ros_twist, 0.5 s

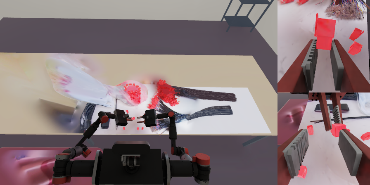R 431 -38 114, 1 92 -40, 100 -1 0, 34. L 450 30 89, 15 -78 -61, -96 -27 11, 14. Camera -121 -21 1331, 57 -1 -82, 0 -100 2

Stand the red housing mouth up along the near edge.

right_twist: {linear: {x: 0.007, y: 0.001, z: 0.005}, angular: {x: 0.01, y: -0.01, z: -0.02}}
right_gripper: {position: 0.034}
left_twist: {linear: {x: -0.033, y: -0.019, z: -0.001}, angular: {x: -0.45, y: -0.27, z: -0.47}}
left_gripper: {position: 0.000}
